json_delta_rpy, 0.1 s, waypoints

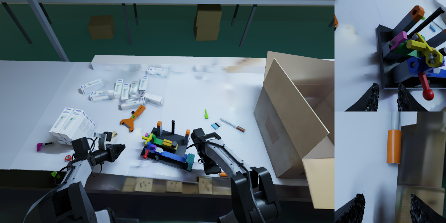R 251 -210 78, 0 -39 -92, -100 -5 2, 47. L 318 231 127, 65 -62 -45, -37 -77 53, 21. Camera -53 -8 872, 62 3 -78, 4 -100 -1

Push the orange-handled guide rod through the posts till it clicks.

{"right": {"position": {"x": -5.7, "y": -19.3, "z": -7.2}, "rotation": {"roll": -6.2, "pitch": -0.6, "yaw": -1.3}}, "left": {"rotation": {"roll": -0.4, "pitch": 0.6, "yaw": 0.1}, "grip": 0.22}}
